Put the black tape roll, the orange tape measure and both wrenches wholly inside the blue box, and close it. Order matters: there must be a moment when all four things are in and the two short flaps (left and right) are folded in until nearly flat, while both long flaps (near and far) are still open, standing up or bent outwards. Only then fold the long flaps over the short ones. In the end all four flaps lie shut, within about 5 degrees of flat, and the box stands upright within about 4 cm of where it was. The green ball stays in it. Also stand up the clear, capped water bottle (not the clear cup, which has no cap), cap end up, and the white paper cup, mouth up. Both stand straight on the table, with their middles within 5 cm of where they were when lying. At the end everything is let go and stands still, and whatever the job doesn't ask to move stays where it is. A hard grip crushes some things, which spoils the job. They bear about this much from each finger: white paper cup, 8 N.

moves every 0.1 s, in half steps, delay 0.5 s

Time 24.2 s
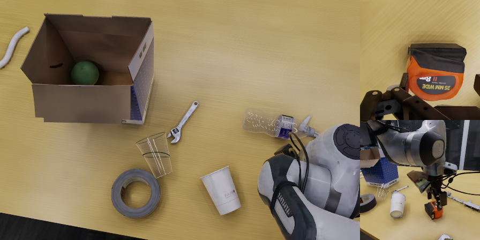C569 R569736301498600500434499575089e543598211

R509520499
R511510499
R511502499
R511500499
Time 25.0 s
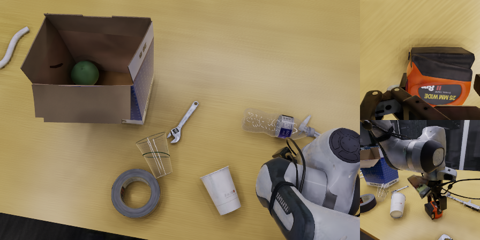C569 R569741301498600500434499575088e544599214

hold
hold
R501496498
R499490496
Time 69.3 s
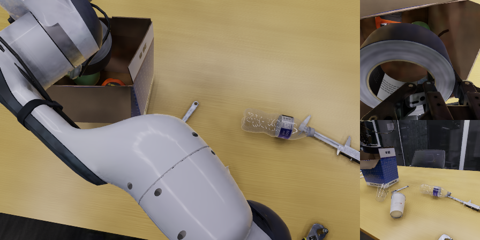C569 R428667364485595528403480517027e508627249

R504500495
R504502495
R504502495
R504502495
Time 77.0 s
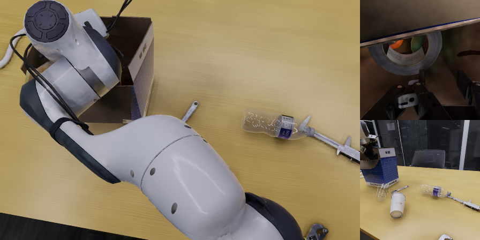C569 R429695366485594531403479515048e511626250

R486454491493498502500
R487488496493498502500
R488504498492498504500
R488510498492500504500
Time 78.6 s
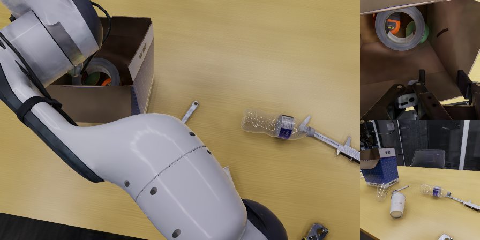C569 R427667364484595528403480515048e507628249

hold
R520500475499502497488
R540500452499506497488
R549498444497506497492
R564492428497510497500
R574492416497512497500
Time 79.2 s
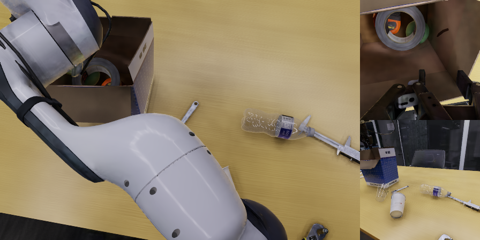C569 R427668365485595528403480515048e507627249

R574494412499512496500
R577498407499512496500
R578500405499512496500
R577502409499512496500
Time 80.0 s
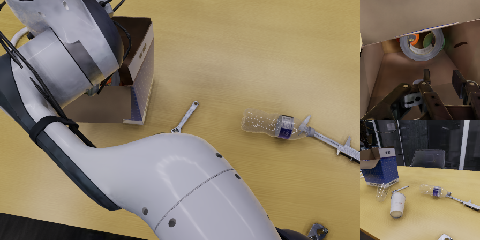C569 R440667352488596524404483520037e517613237

R593502437501512496500
R589502444503510497500
R592512455503510497500
R593524464501508496500
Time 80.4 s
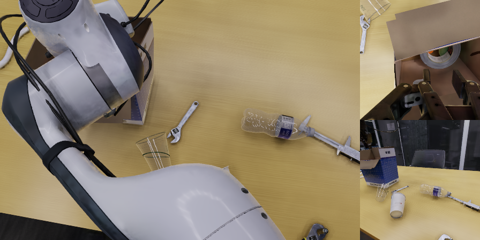C569 R450666342491597522404485525037e522605226

R585530470501508496500
R577546482501508496500
R568560492502508494500
R557564499502506494500
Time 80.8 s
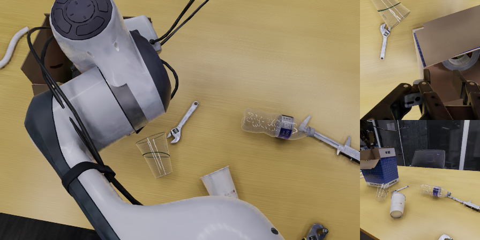C569 R463667335494598520406488532037e526600216

R550572507502506494500
R545576516504506495500
R540576521504506493500
R537582528504506493500
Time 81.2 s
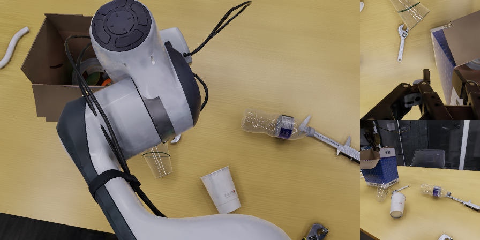C569 R476671333497598519408490537037e528598211

R534584534503508490500
R529580534503508490500
R527582536505508491500
R526584537504508493500
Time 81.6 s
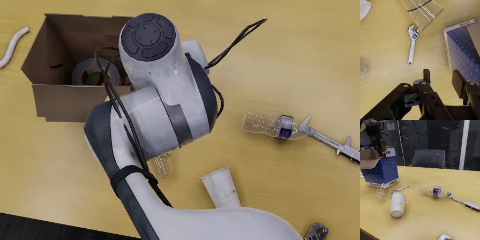C569 R484681333499599517409492542037e529598212

R527580536504508493500
R527582536504510493500
R526580537504508493500
R522574536504508493500
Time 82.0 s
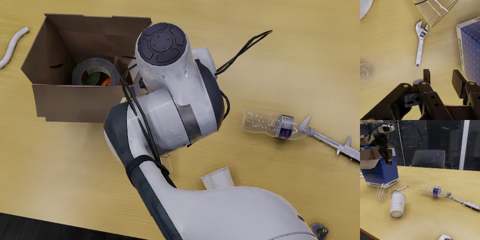C569 R489694337501599515411495545037e530600217

R514554529504506493500
R510544528504504495500
R506534529506504495500
R505528531506504495500
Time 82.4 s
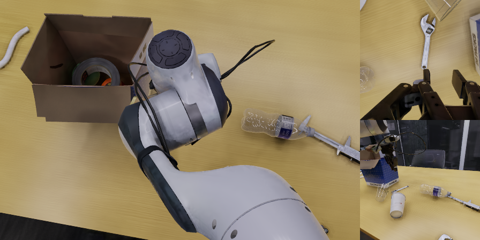C569 R494706341504599514413497549037e530603224

R504526528506504495500
R502522528506502495500
R500520525506502495500
R499518525506502495500
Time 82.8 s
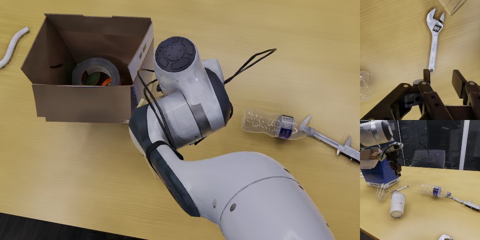C569 R498716344506599512414499552037e530606230

R499516523506502495500
R499516523506500495500
R497512522508500496500
R495508522508500496500
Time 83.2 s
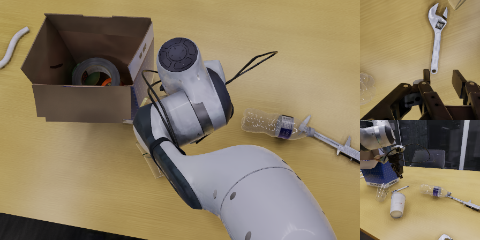C569 R499720345507599511415500553037e530608233

R492504518508500496500
R491500516508500496500
R491498516508500496500
R491498514506500495500
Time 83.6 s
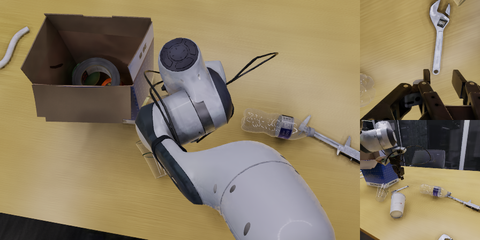C569 R501723346508599511416501554037e530609235

R491498514505500497500
R490500512
R491500508
R492500504
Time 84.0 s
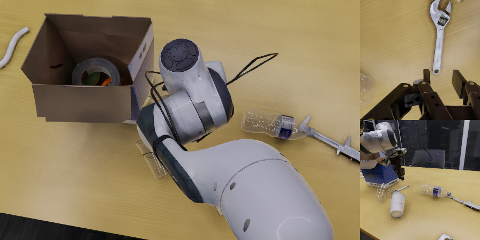C569 R501724347508599511416501554037e530609236

R496500501
hold
hold
hold
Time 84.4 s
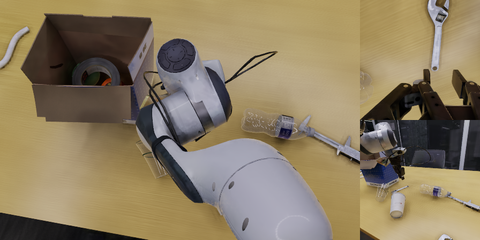C569 R501724348509599513416501555037e530610236

hold
hold
R493524483
R484546466
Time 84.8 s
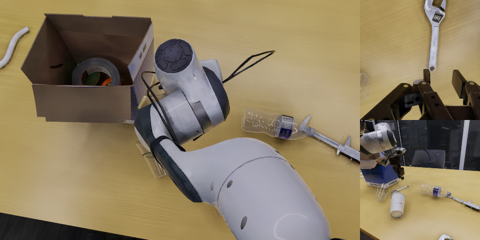C569 R499724349509599514416500554037e530610237

R479554460
R481564460
R487562467
R492558472
R496544478
R501536484
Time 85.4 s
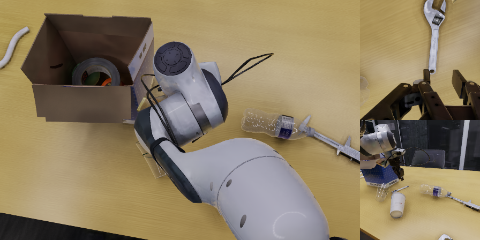C569 R499725348509599514416500555037e530610237

R502530488
R505526491
R505524491
R507524492
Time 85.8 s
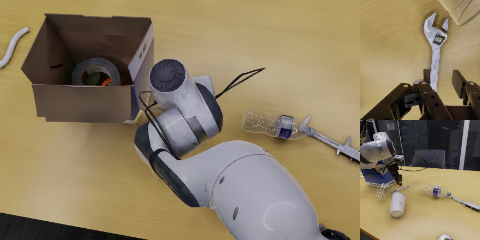C569 R496736344509599513416500554037e529612239

R507522492
R507522492
R507520492
R507514492
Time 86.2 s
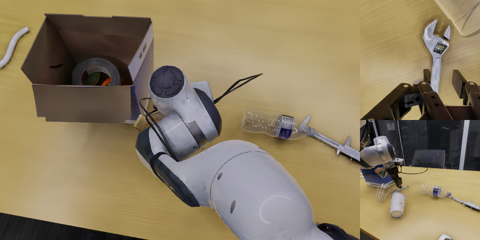C569 R495740343508599513416500554037e529613241

R507508492
R507502492
R507500492
R505500491
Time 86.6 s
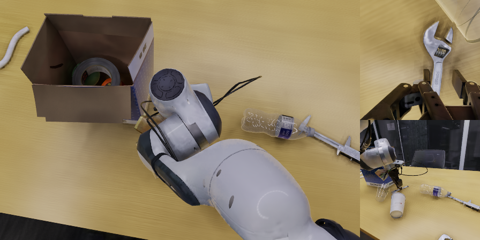C569 R495743343508599513416500554037e528615243

R505500491
R505500491
R505500491
R505500491
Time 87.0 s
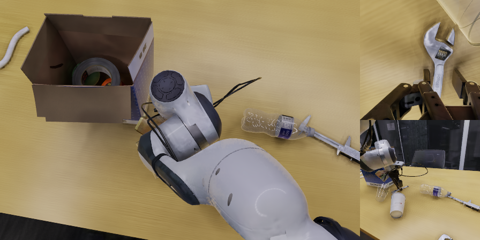C569 R495744343508599513416500554037e528615243

R504500495
hold
hold
hold
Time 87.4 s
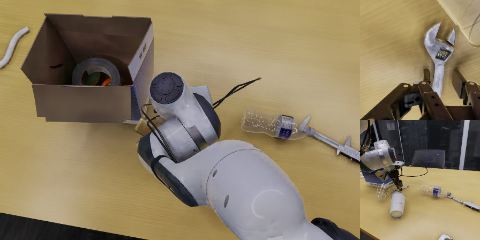C569 R495744343509599514416500554037e527615243

hold
R500500500500500500464
R500500500500500500464
R500500500500500500467
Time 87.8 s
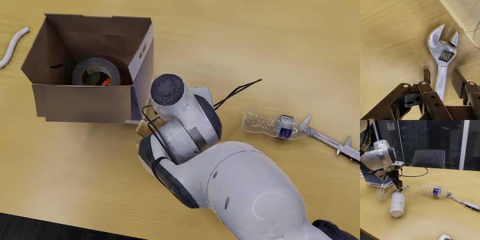C569 R496745342509599514416500554037e527614242

R500502500500500500476
R500502500500500500485
R500502500500500500487
R500502500500500500487
R500502500500500500487
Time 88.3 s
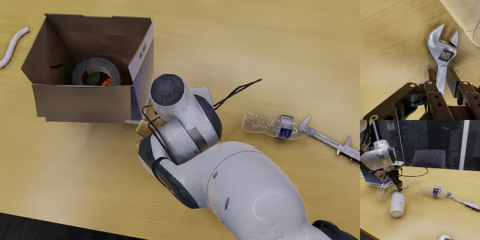C569 R496744342509599514416500554020e527614242

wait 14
R503484499
R504468499
R523434501
R539400504
R540362506500502500490
R530338503
R500326500498504506490
R471326499498504508490
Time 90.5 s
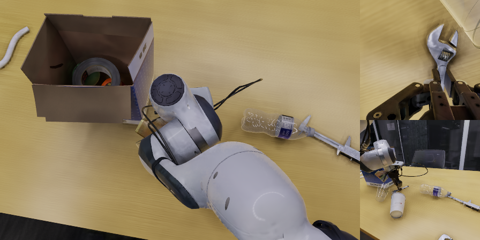C569 R496744342509599514416500555014e528614241

R451330502499506510490
R444336505498506512490
R441340507498508512490
R441342509498508512490
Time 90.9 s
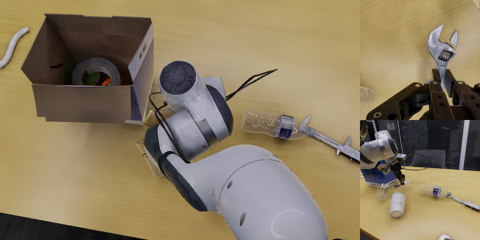C569 R504730344511598515418501557014e530609236

R438342510498510514490
R436340509498510514490
R434340509498510514490
R431342508498510514490
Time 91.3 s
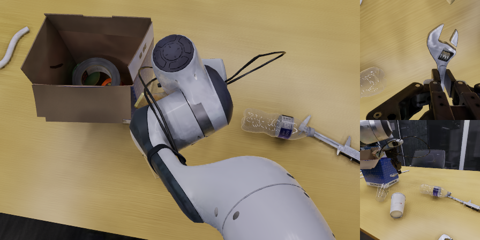C569 R500708344510598515421499561014e530604227

R422346509499512516490
R413350510499512516490
R392368517497512516490
R373388523497512518490
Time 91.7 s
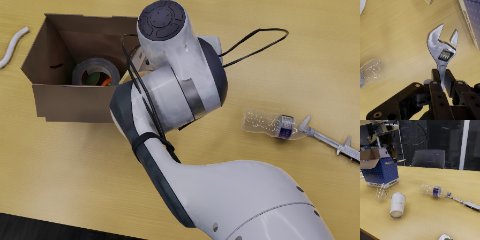C569 R495689346508599515424497565014e529603224

R365430529497510518490
R368466532495508515490
R381488532496506513490
R391506533496506511490
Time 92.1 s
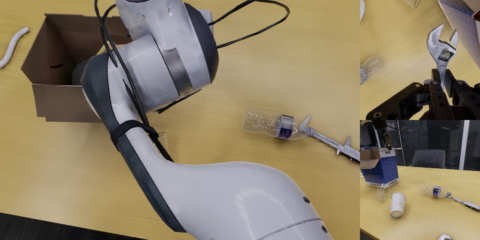C569 R487668347507598516429493570014e527603224

R396512530497506510490
R404514526498506508490
R405520523498506508490
R410522520500506508490
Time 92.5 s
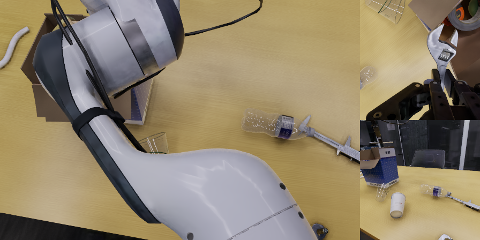C569 R471660349502599516434489574014e523607230

R419522517500504508490
R434510515500502508490
R445502523501502509490
R453496529501502509490
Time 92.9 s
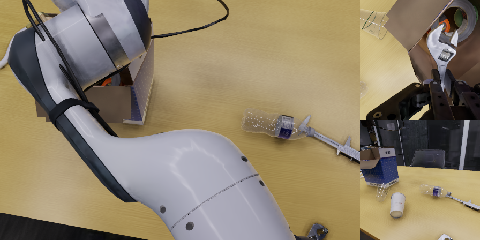C569 R458666352500599515438488577014e517613238

R457494531504500508490
R460494527502500507490
R462492522502500507490
R464488520502500507490
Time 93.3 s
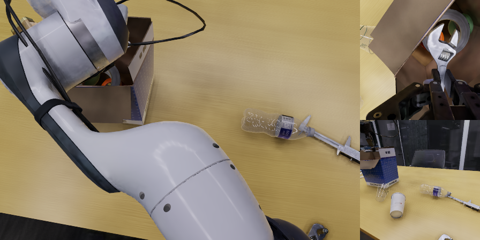C569 R449673354500599514441489580014e513618243

R467486517503498505490
R470486516
R471486514
R474484511
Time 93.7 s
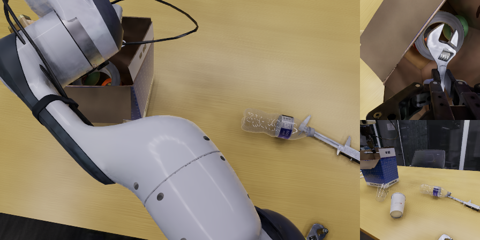C569 R446676356499599514442488580014e511622246

R479480508
R482478505
R485476502
R485474500
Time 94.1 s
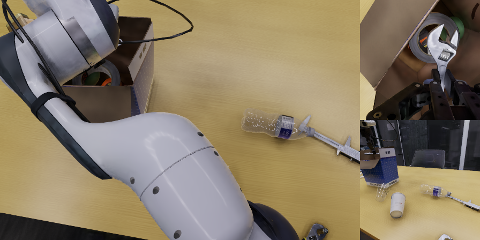C569 R443678359498599514442487581014e509625248

R486474498
R488476498
R492482500
R495490503
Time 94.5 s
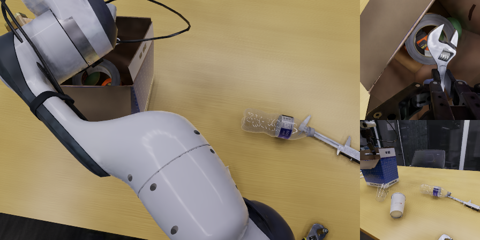C569 R442679360497599515442486581014e508627249

hold
hold
hold
hold
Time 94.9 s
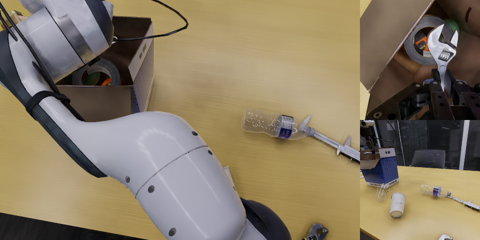C569 R441677360497599515442486580014e507628249

R499500496
R499498496
R499498496
hold
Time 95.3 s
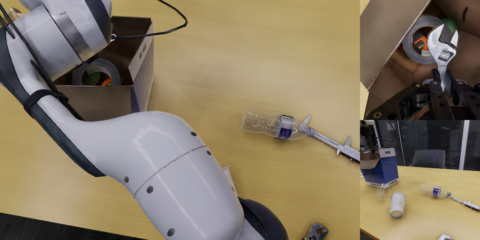C569 R441676361497599516442486580014e506629250

hold
hold
hold
R502512501
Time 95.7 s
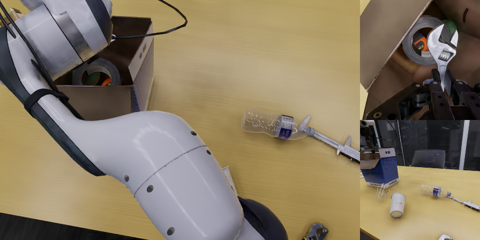C569 R440676360496599515442486580014e506629250

R499526502
R499540504
R496552505
R496558507
R496560507
R496562507499500502490
R496564507
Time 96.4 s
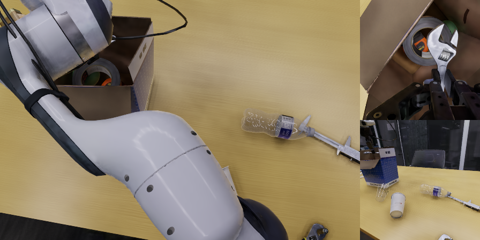C569 R440677360496599514442486580014e506629250

R494570506495496503490
R492578506492492504490
R492560506495492503490
R491558508494490505490
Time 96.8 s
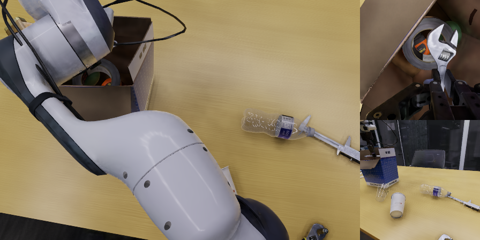C569 R440684361497599514441487580014e507629250

R490552505494488505490
R490548505494486505490
R489540507494490505490
R487534507496490505490
